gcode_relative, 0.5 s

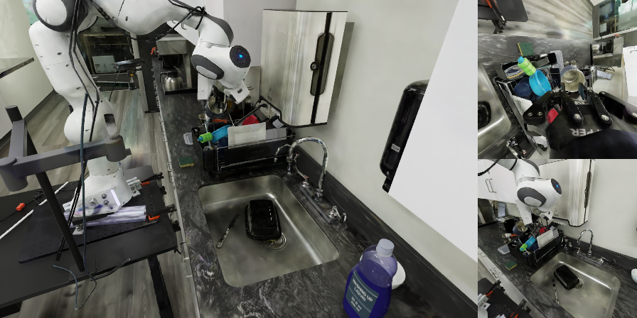R 470 51 357, 6 78 -63, 27 59 76, 35. Camera 92 -971 706, 37 78 -50, 91 -42 1

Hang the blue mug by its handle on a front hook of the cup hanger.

G91 G1 X0.6 Y-1.2 Z0.4 A0.0 B0.0 C0.0 S35.4
